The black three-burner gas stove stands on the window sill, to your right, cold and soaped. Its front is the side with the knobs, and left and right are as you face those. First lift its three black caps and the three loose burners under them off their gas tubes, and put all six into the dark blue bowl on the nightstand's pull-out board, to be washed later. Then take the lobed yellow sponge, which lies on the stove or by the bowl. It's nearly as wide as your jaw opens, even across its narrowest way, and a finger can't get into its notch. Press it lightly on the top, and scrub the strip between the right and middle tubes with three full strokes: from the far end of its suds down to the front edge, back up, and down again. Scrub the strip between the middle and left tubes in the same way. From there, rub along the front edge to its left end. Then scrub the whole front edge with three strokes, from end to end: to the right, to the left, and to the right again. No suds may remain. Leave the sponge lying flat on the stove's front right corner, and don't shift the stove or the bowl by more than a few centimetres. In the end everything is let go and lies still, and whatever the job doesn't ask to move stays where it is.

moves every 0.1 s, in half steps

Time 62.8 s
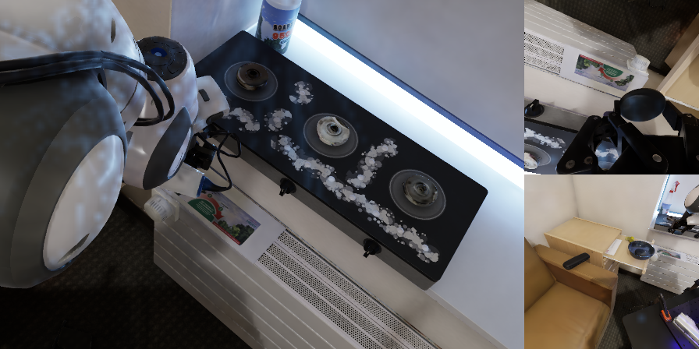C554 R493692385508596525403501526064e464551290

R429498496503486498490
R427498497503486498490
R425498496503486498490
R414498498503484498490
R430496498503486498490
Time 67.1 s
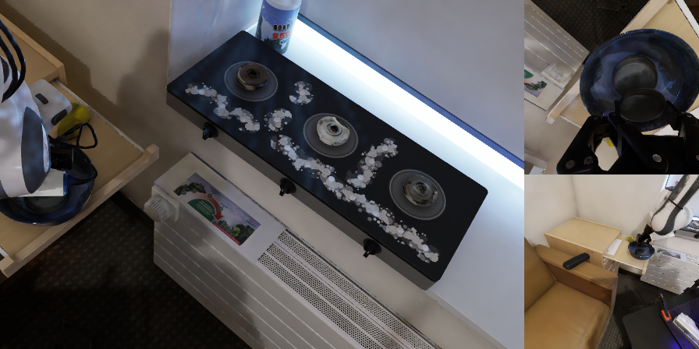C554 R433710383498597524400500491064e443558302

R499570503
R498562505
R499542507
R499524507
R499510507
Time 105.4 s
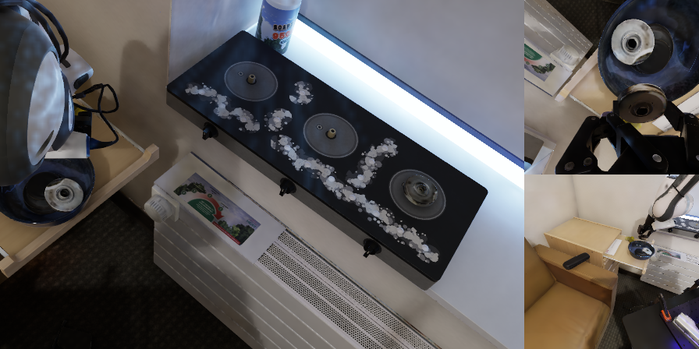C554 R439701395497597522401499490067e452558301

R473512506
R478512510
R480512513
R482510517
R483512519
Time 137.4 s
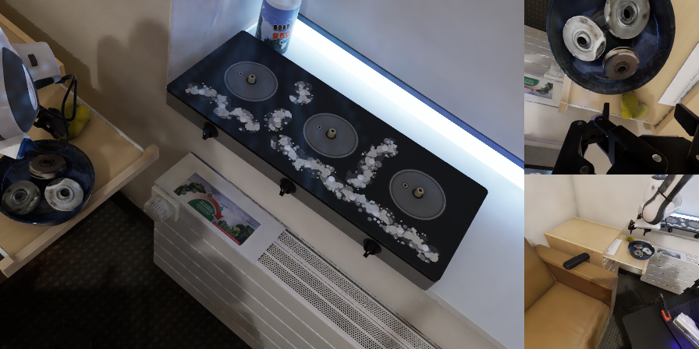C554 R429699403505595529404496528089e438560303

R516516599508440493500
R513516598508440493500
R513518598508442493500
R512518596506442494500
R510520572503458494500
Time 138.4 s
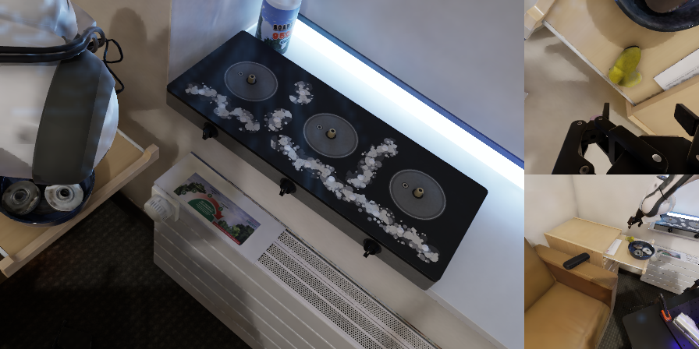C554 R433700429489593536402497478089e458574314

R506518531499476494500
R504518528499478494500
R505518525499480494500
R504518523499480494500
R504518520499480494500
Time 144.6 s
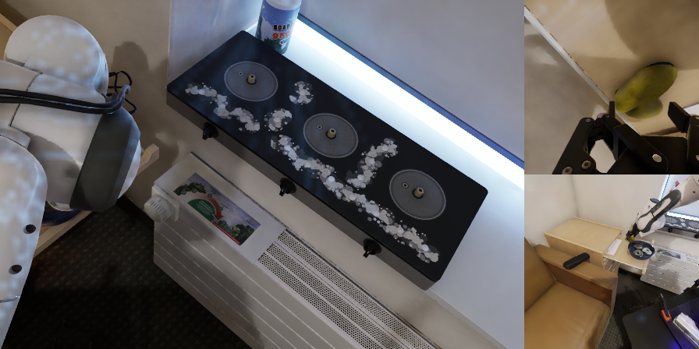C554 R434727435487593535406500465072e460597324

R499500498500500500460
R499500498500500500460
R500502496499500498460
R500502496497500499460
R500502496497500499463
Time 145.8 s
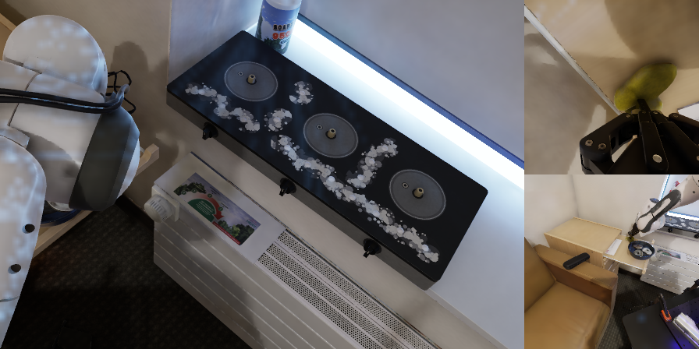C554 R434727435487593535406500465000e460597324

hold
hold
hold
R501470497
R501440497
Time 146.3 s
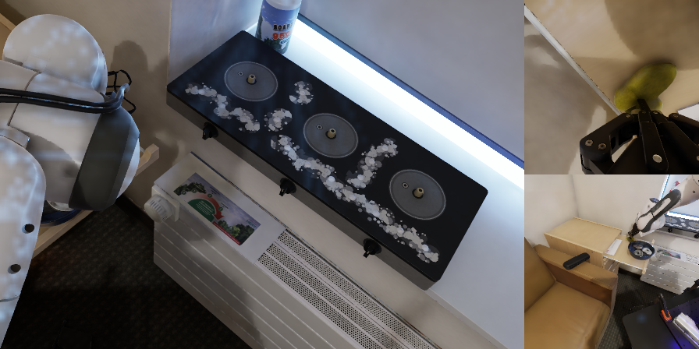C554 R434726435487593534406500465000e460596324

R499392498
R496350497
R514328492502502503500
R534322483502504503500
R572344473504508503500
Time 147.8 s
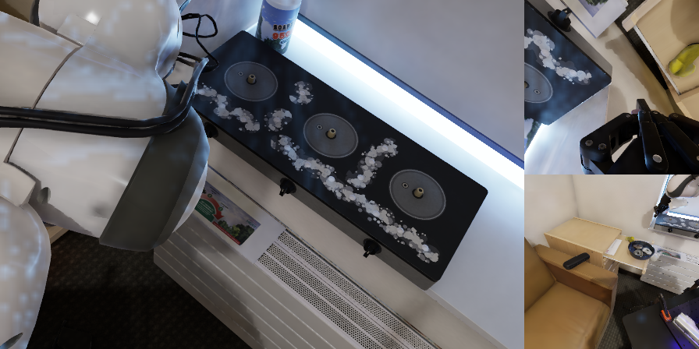C554 R476680430495592538402502482000e475567303

R564476492510512501500
R568476494512512500500
R571478497514514501500
R580478496514516501500
R567478497514512501500
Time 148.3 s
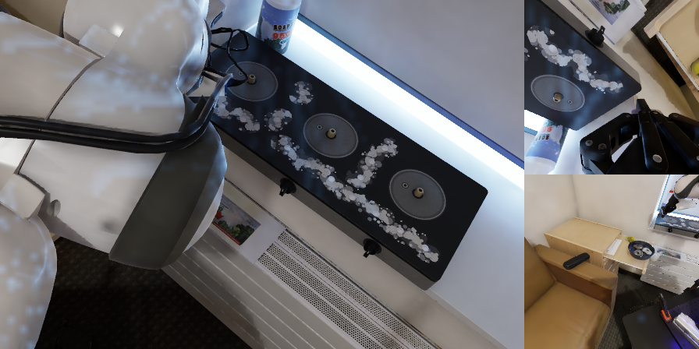C554 R491680428499592540401503491000e479566301

R571480497514514501500
R572480499514514501500
R581480498514516501500
R567482501513514502500
R571482504514514501500
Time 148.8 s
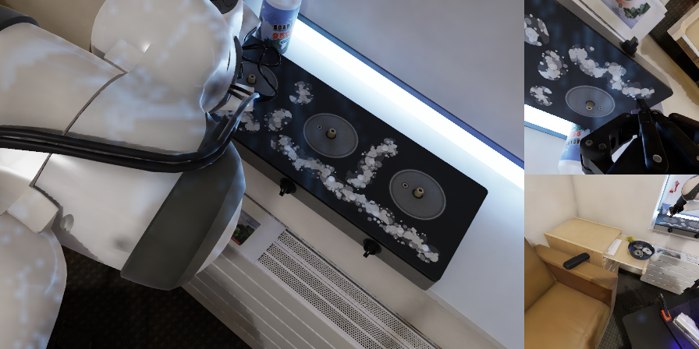C554 R506680425504591542400504500000e482566299

R575482507514516501500
R585484510516518500500
R571484513514514501500
R575484515515516503500
R580486520517516502500
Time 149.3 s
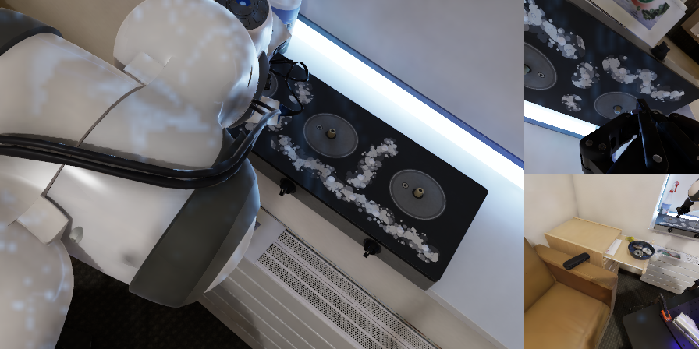C554 R520680422509590544401505509000e485567297

R591488520517518502500
R576490522516514500500
R581492521516514500500
R583492522517516502500
R594492521517518502500
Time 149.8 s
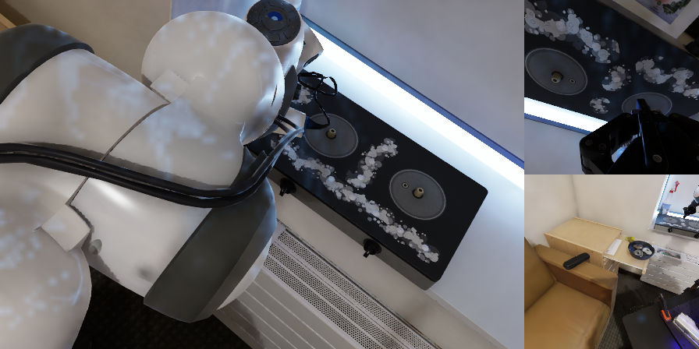C554 R535680420513588545402505519000e488569297

R580490524516514500500
R584490524516514500500
R586490523516516500500
R597492522518518499500
R583492522516516500500
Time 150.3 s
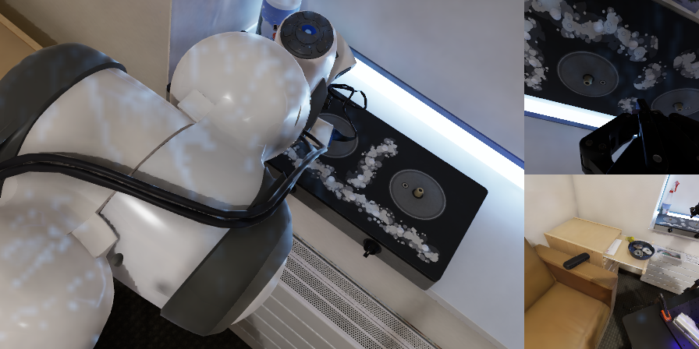C554 R550680418518587546404505529000e492573297

R587492520516516500500
R590492521518516499500
R600492520517518497500
R585492521515514498500
R590494521515514498500
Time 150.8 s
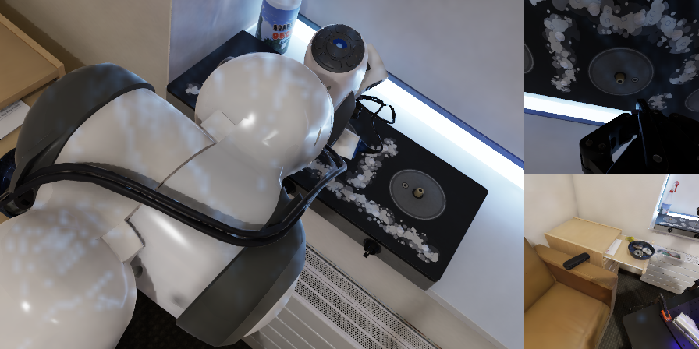C554 R565680417523585547408504538000e496578297

R591494520515516498500
R604494518515518498500
R588494518515516498500
R589496517513516499500
R593496515513516499500
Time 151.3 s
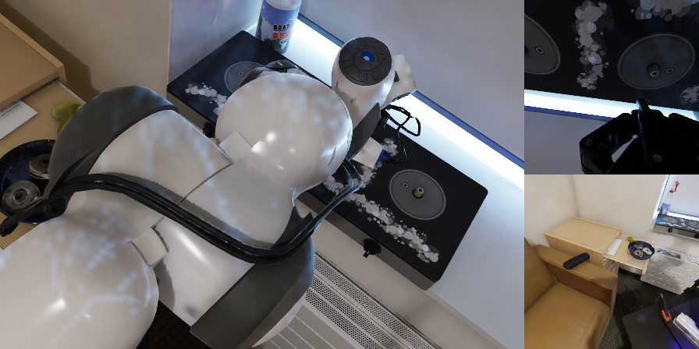C554 R580680416529583548412504547000e499584298

R604496513513518499500
R588494515513514499500
R593496515513518499500
R597498514515520498500
R584498515513518499500
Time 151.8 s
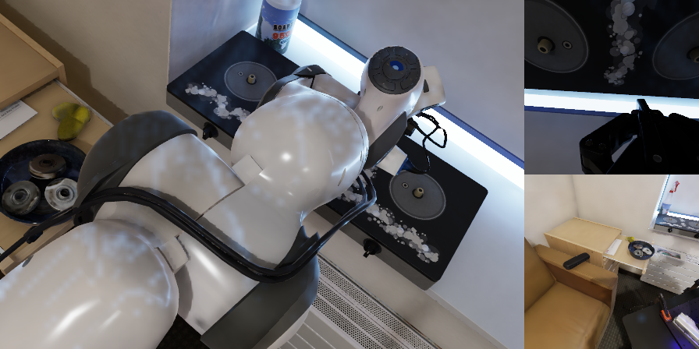C554 R595680414534582547417502556000e503593299

R574514518512512498500
R565530523511506499500
R550546525511504499500
R538556522510502497500
R525558520510500497500
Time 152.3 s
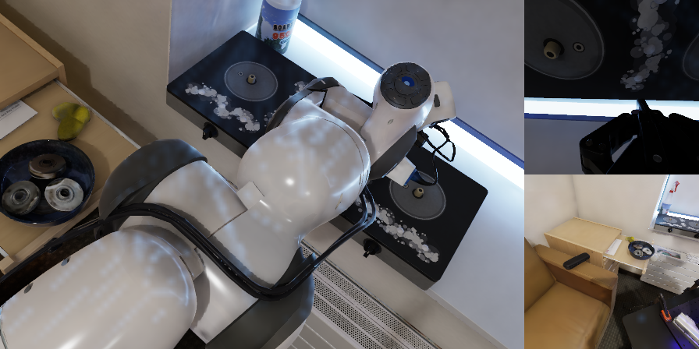C554 R602688414536581546420501560000e505604301

R518554520510500497500
R515532519509498495500
R517522518510498494500
R518516515510498494500
R513524511509498495500
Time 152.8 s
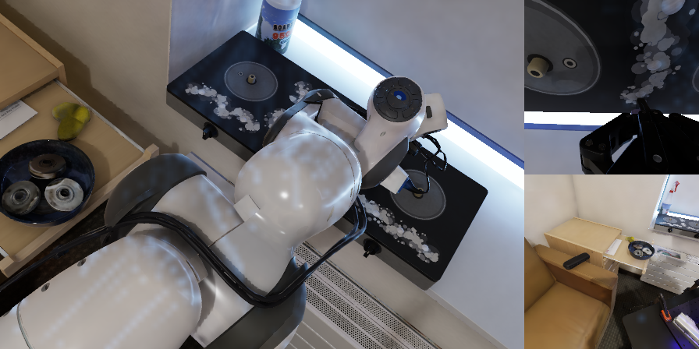C554 R603694415536581546420501561000e505611302

R512526509507498496500
R509526509507498496500
R508526507505498497500
R506526503505498497500
R506526503505498497500
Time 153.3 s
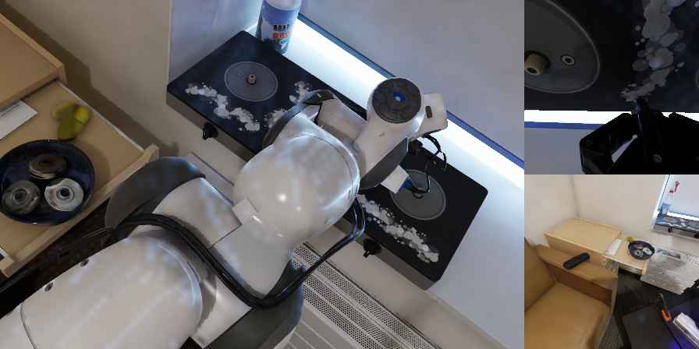C554 R603694416537580547421501561000e505613302

R505526502
R503526501
R504514503
R507500505
R506500506
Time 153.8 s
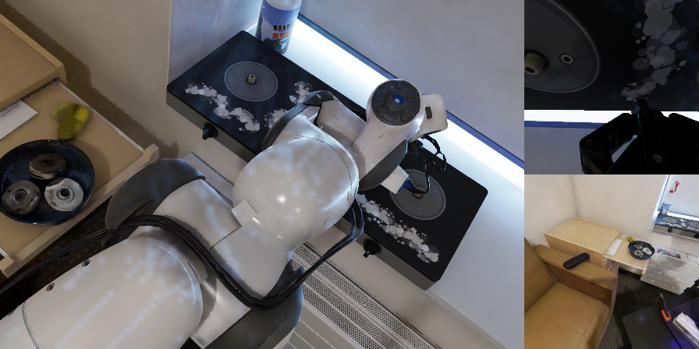C554 R604694416537579548421500561000e505613302

R505500504
R505500504
R505500504
R505500504
R506500503
R505500502
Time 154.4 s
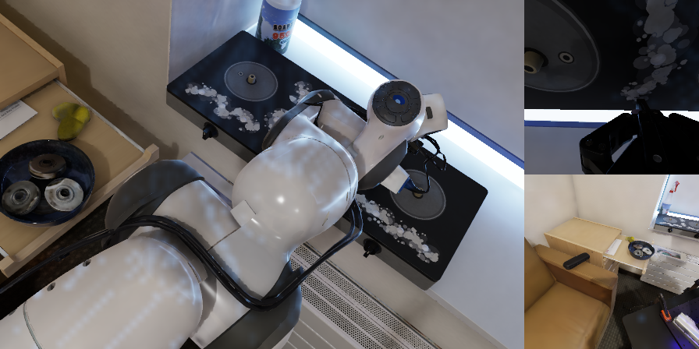C554 R604694417537579549420500560000e505614303

R505500502
R503500501
hold
hold
hold
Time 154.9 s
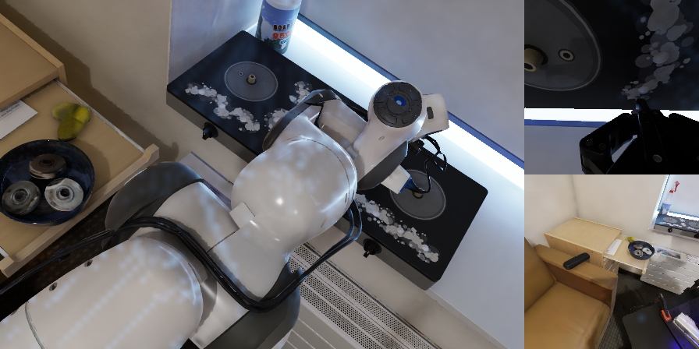C554 R604694417537579549420500560000e505615303

hold
R493472499500500500540
R485444502500500500540
R452420504498494501540
R418400505498490501540
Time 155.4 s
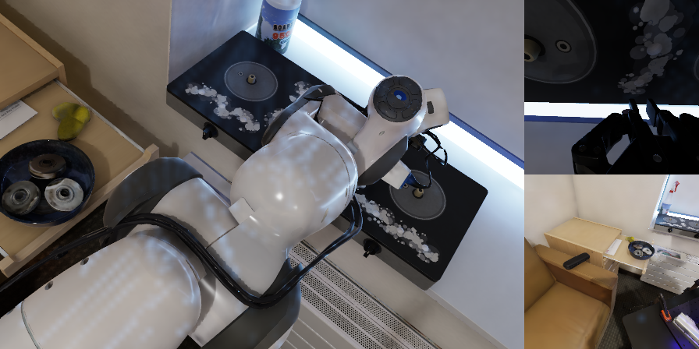C554 R603690419537578550419501559026e504612303

R394414502497486502540
R379438496495484503540
R372462489493482504540
R394476483495484503540
R396480482496484500530
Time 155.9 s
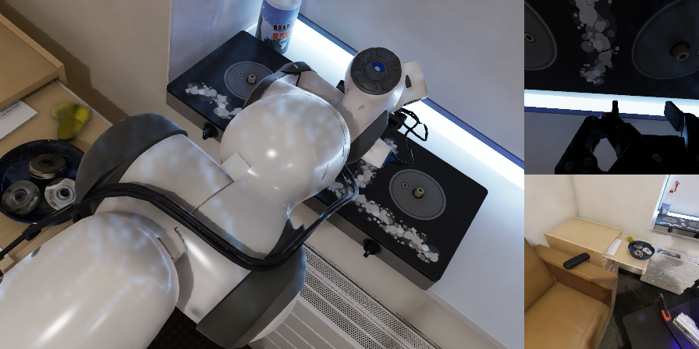C554 R587684422531580551414500552073e501596303

R394478483496482500521
R385476486496480500512
R401474487496484500500
R397470488496482497500
R396470489496482497500
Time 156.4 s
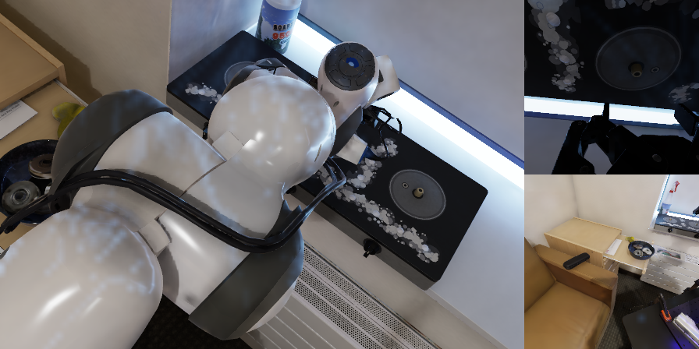C554 R572685423525581552410500544089e498588302

R385470491496480497500
R403472490496482497500
R400470489497482495500
R397470488497480495500
R387472490497478495500
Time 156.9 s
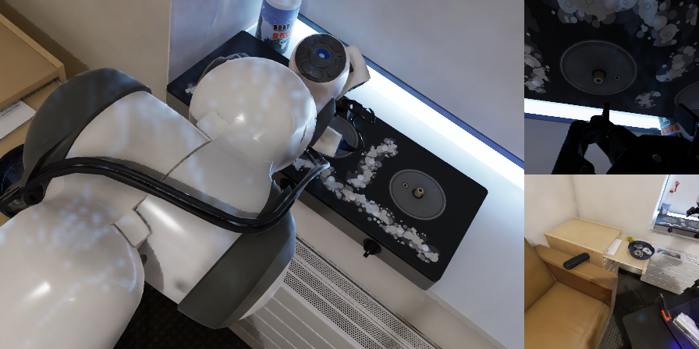C554 R556685425520583553406500535089e494582301

R403472490498482497500
R400470489498482497500
R397470488497480495500
R389470491497478495500
R405470489497482495500
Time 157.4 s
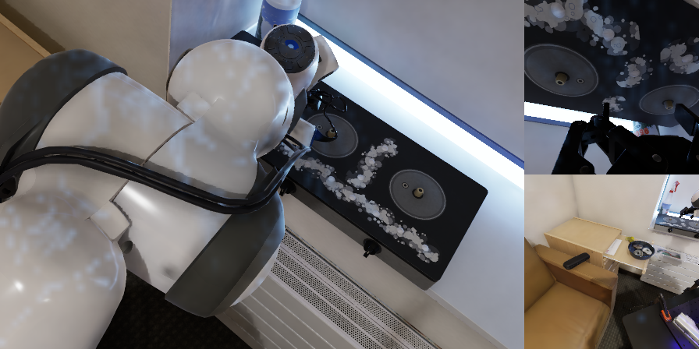C554 R541685426514584553403500526089e491578301

R403470490497482495500
R400470489497482495500
R389470491498478497500
R406470488500482496500
R404470487500482496500
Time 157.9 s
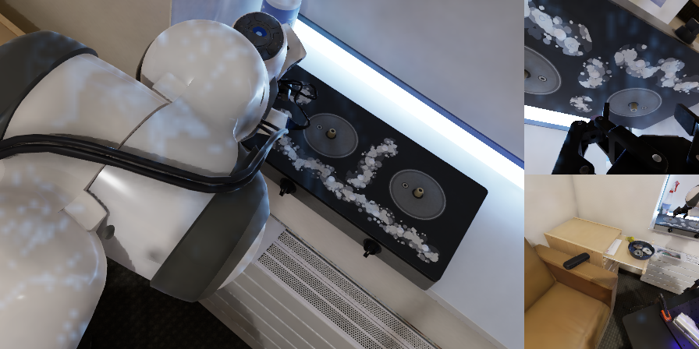C554 R525685428509585552402500517089e487574302

R404470487499480494500
R391472490497478495500
R407470490499482494500
R405472489498482497500
R402472488497480495500
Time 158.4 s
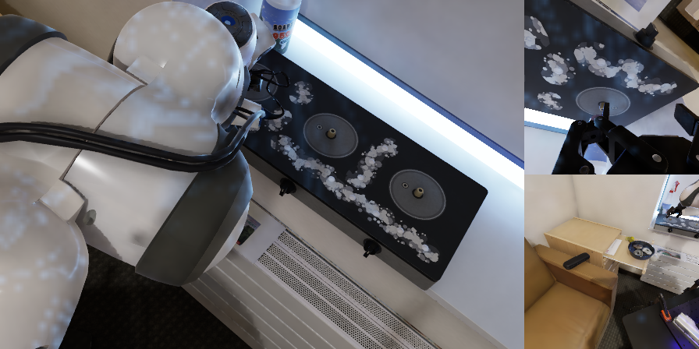C554 R510685430504586552400500508089e483572303

R395472488497478495500
R412472485497482495500
R407472485497482495500
R404474485497480495500
R394474483495478496500
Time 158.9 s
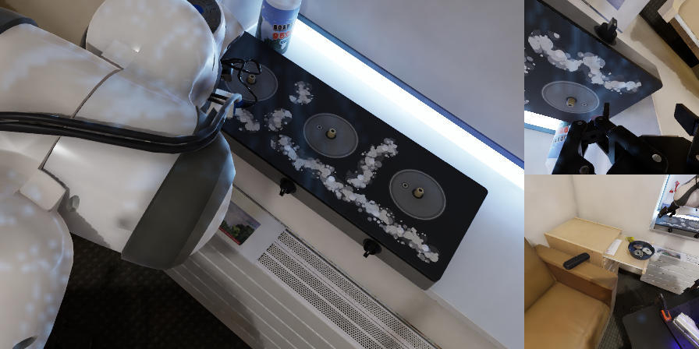C554 R495684432499586551400500499089e480570304

R411474483497482495500
R410478482495480496500
R406480484494476494500
R397484484494474494500
R416482485497478495500
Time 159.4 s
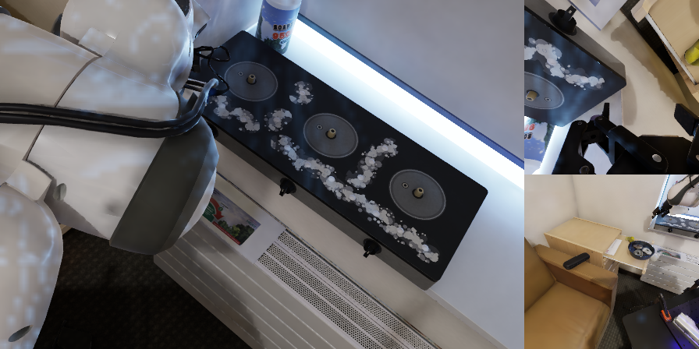C554 R479685433493587549401499488089e477570305

R414492486497482495500
R414502489497484495500
R404512492497484495500
R420510492497488495500
R422518495500490496500
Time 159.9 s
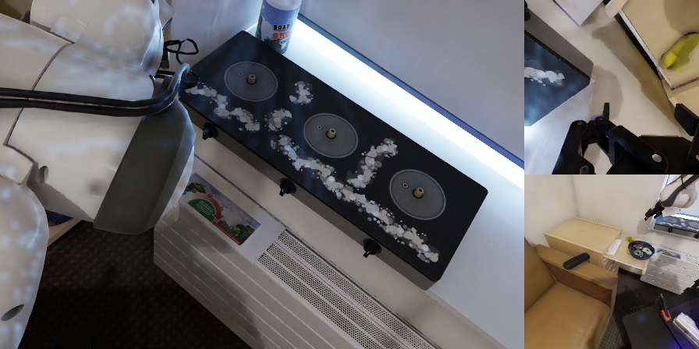C554 R464688433489588546402499479089e472571308

R425524501500490496500
R419530506501490497500
R431522508503492496500
R428524515503492498500
R427524518503492498500
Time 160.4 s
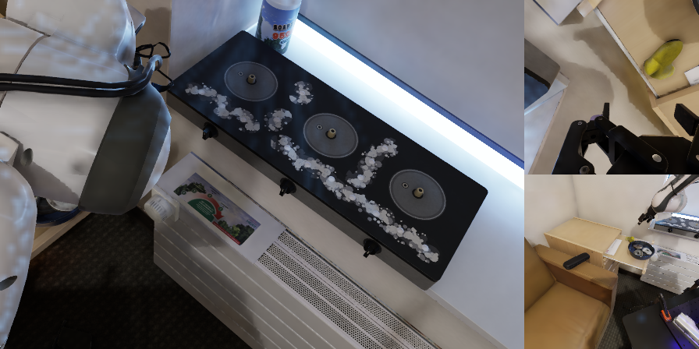C554 R452696433487590543404499473089e468574312

R425524521503492498500
R431520520504494500500
R440516520504494500500
R448510518506496499500
R459506516506496499500
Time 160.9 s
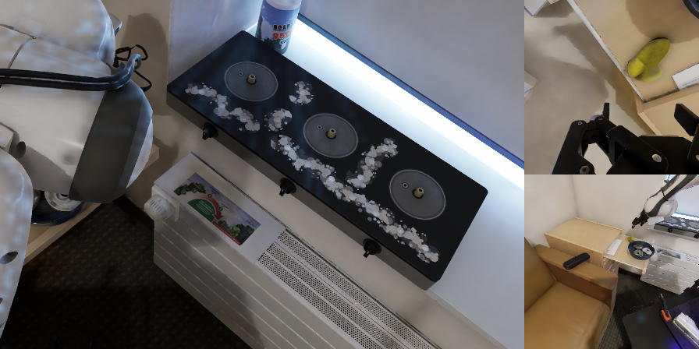C554 R441703435485590541405499468089e464579316

R463500516506496499500
R467496514506498499500
R470494512506498499500
R472492511
R472492511
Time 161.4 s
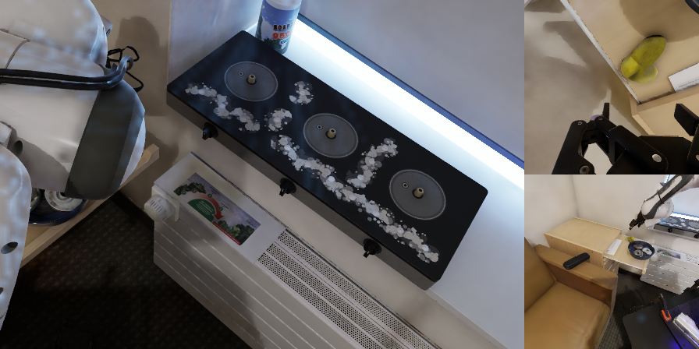C554 R437705436484590540406499466089e462582318

R472492511506498499500
R475490509
R480486509
R486484508
R488482507
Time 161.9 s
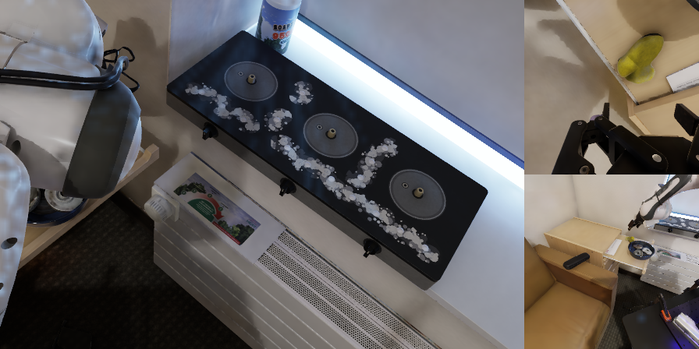C554 R435707436484590540406499465089e461583319

R488480507
R488480507
R490484503
R493486499
R496490497
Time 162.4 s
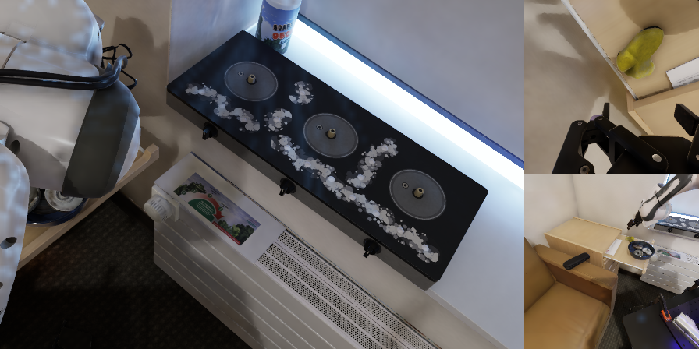C554 R434705437484589543406500465089e461583319

R500492496
R502494495
R502494495
R501496493
R501498493
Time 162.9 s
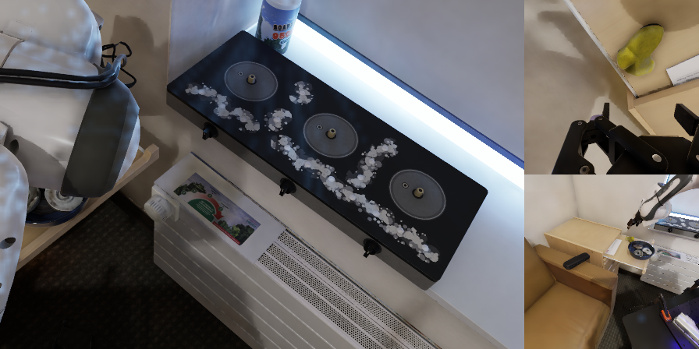C554 R434704438484589544406500465089e461583319

R500500491
R500502491
R501502493
R502500495
hold
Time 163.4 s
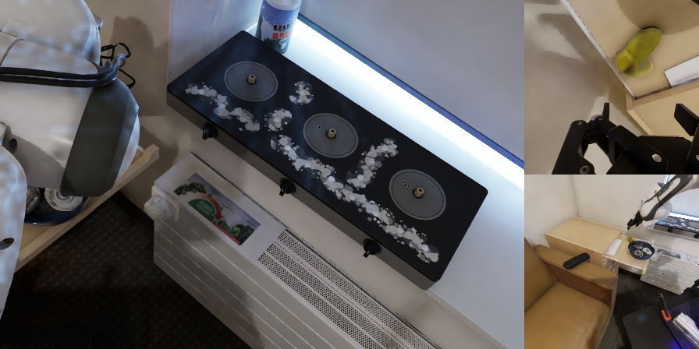C554 R434704437484589543406500465089e461582318

hold
hold
hold
hold
hold
R500522500
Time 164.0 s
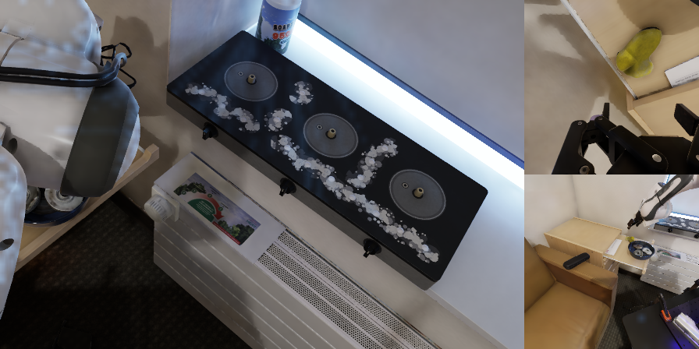C554 R434704437484589543406500465089e461582318

R499542498
R498564497
R496580500
R491588505
R490584510504498500500
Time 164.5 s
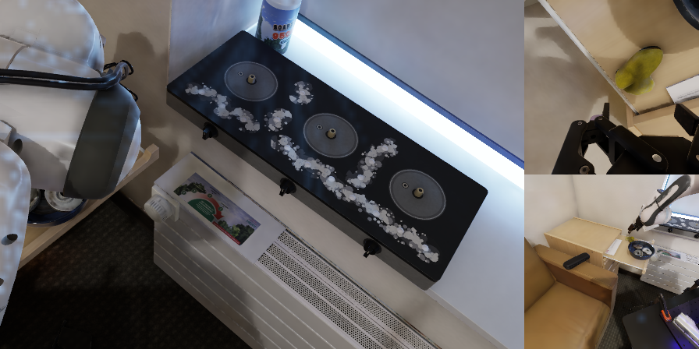C554 R435714432485590540406499466089e461586320

R490568519505496502500
R491556525507496501500
R493548529507496501500
R495544528507496501500
R494540526506496499500
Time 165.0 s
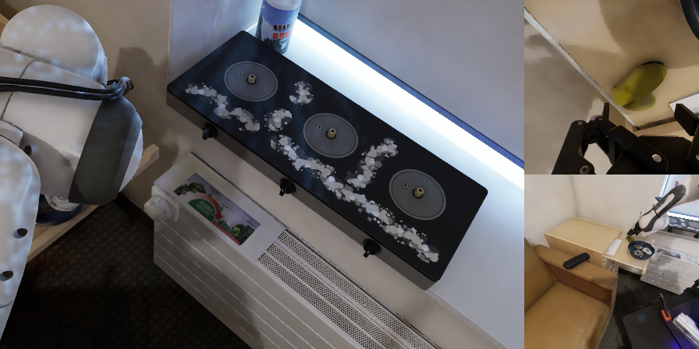C554 R435722431484591539406498466089e461592322

R494532526508496498500
R494530526508496498500
R492530527509496500500
R491532525509496500500
R493534524507496501500
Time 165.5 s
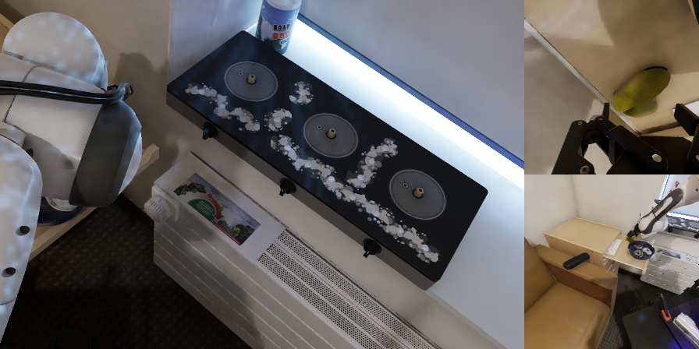C554 R435725432484590540406498466089e461594323

R495532524506496499500
R494526526506496499500
R494520526508496498500
R493516524508496498500
R493514524508496498500
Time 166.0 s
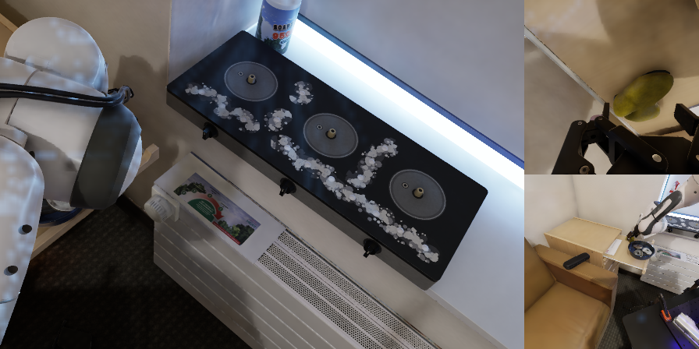C554 R435727432484590540406498466089e461596324

R494514522506496499500
R495514519506496499500
R497512515
R500508509
R501502506
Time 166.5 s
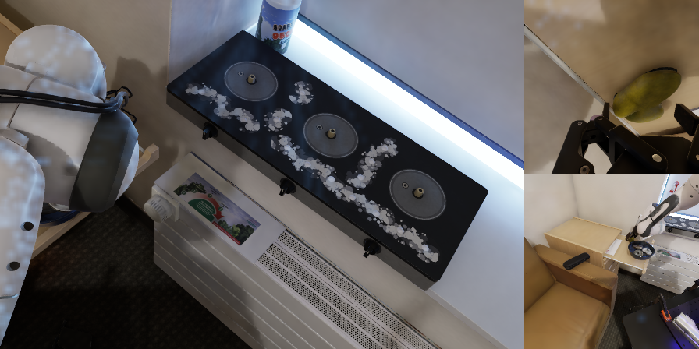C554 R434729435484589542407500464089e460599325

hold
R502494499
R500496496
R499496494
R499498494
R499498494
R499498494
R499498494
R499498494
R499498494
R499498494
R499496494
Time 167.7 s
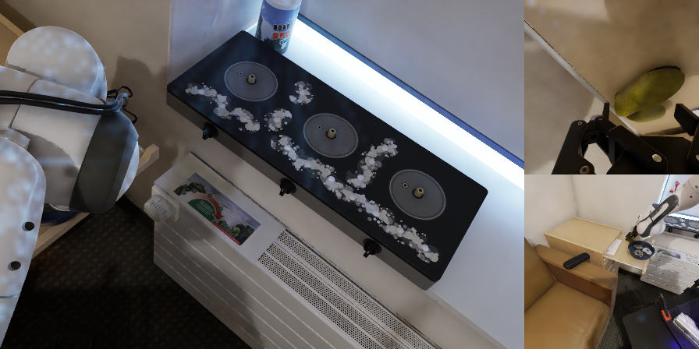C554 R434729435484589543407500464089e460600325

R500496496
R501496497
R501496497
hold
hold
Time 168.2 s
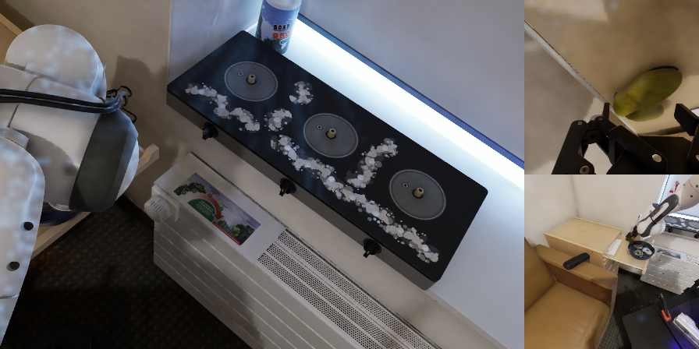C554 R434729435484589542407500464089e460599325

hold
hold
hold
R503500501498502501460
R503500501498502501460
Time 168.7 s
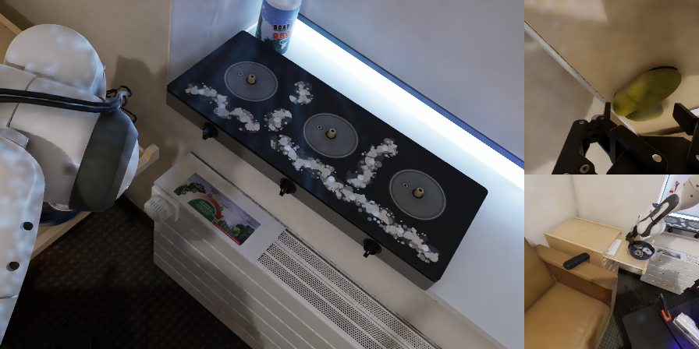C554 R434729435484589542407500464087e460599325

R502500499498502501460
R500500500500502500460
R497502499498500501460
R499504498498500501460
R500504500500500500460
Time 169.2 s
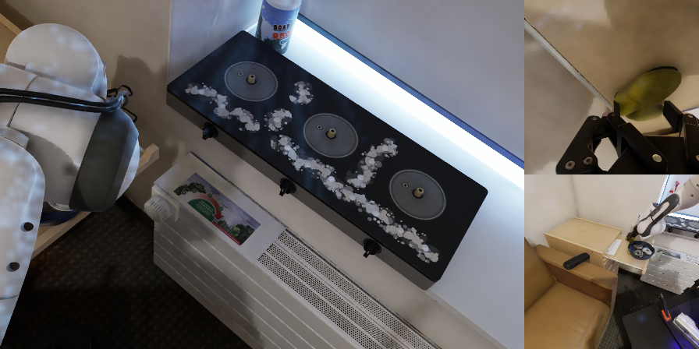C554 R434728435484589542407500464065e460598324

R498502501500500500460
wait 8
R498472501
R498444501
R500396500
R503356496
R525334488498504501490
